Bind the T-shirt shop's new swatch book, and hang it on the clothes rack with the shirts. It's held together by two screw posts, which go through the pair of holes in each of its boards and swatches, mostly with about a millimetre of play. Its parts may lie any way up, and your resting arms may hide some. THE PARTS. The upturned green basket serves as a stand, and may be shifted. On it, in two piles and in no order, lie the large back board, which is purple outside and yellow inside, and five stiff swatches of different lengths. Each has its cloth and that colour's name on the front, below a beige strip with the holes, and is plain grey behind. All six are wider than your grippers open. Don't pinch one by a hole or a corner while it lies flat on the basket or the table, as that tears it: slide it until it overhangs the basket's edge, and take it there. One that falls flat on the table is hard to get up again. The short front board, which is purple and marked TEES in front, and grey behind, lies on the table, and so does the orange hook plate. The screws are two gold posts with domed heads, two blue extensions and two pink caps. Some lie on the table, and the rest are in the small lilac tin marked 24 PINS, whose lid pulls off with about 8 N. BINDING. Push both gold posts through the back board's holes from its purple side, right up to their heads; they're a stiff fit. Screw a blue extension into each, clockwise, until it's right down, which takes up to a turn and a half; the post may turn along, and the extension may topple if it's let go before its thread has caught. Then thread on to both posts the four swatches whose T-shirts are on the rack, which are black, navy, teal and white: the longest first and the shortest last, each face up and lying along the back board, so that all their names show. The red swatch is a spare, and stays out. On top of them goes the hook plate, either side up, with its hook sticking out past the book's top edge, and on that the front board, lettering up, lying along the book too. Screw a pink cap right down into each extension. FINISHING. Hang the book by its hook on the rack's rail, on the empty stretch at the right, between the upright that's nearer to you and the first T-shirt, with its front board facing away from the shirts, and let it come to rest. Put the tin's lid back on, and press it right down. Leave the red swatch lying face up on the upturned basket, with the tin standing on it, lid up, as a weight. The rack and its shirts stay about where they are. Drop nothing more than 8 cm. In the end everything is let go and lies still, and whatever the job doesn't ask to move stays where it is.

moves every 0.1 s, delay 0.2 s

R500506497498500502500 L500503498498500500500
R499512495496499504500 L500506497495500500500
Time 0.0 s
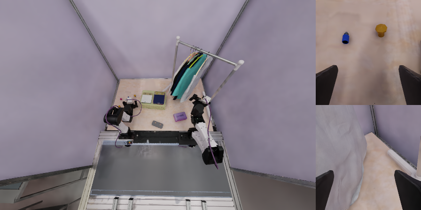C562 R590678366546494588587524456092 L419725382487518598599506512091

R498521486493498509500 L499505494492500501500
R497528480492497513500 L499501493491500501500
R493530469492495521500 L500486496494500500500
R489534462491494527500 L501477498496501500500
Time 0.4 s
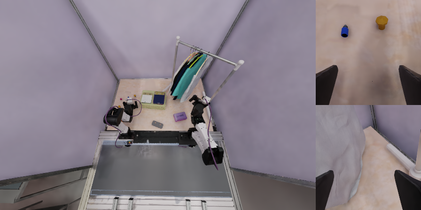C562 R590682364546499589586524456092 L419728381487524596599507511091

R480543455483493534500 L508473497495505499500
R472550450476492539500 L514470495494509498500
R464550451468493543500 L526472487492515498500
R459548451464495545500 L534475481491519498500
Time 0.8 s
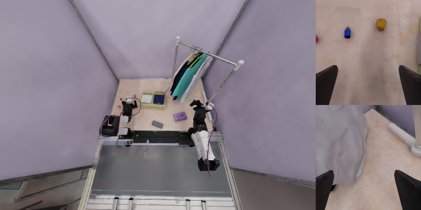C562 R589688352541514590580541457092 L420721379489526596599508509091

R456544459460498546500 L550478475492524498500
R454542465458501546500 L563478473494529498500
R456536473457505543500 L574483471495532498500
R457529478459508540500 L578485470497533498500
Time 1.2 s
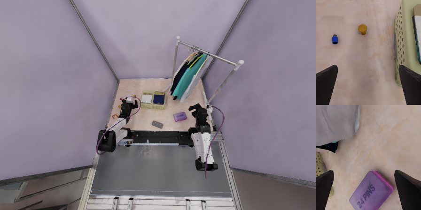C562 R579701341523556580563554444092 L430711373507529595600505492091

R460521485462510536500 L580490469498532498500
R462516490464511532500 L580491470500532497500
R465513496467511528500 L578487473503529495500
R466510500469511525500 L577483477505528493500
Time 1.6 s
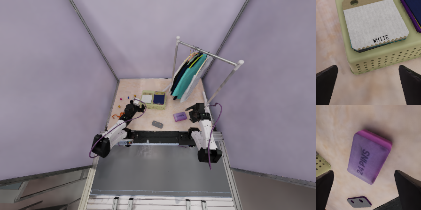C562 R568713335500589545540541418092 L454710363540533585590502457091

R468507504472509522500 L579482479506527491500
R469505507475506519500 L580480481507526489500
R472501510480504516500 L581481481507526489500
R475499510484502513500 L582482481507525488500
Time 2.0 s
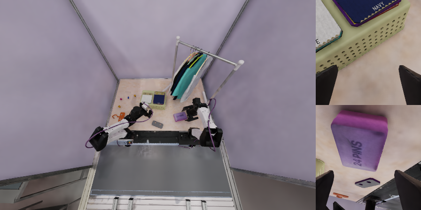C562 R560721335481598511525516405092 L477715352564537567572500431091

R481496508489501510500 L580483482507524487500
R485495505492501508500 L578485483508523486500
R490493503495501505500 L574488485508521486500
R492492501497501504500 L572490486509520486500
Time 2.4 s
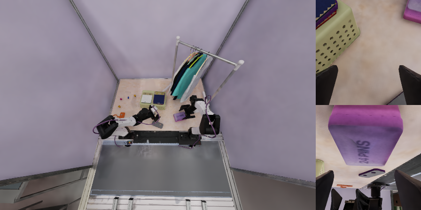C562 R555724338471596496523503403092 L498721343580537547552498415091

R494492500498501503500 L567494487508518486500
R494492499 L562498489508517487500
R495492499 L552499492507514489500
R495492499 L544498494507511490500
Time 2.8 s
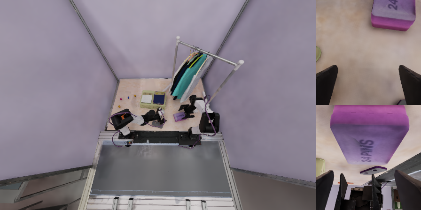C562 R553724339469595495522502403092 L515730336588535531535496406091

R496493499 L534492496507508490500
R497496498 L528489498506506491500
R498498497 L521484500505505492500
R499500498 L517482502505503493500
